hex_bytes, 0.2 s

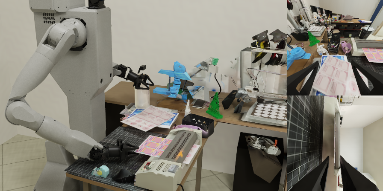R -35 868 1541, 100 0 9, 0 -100 0, 29. L 40 668 2002, 86 37 -34, -36 -1 -93, 89. Camera 933, 0 34 94, 100 0 0

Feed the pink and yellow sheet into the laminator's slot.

8047FB7B9800800800AB2800800800800800800027
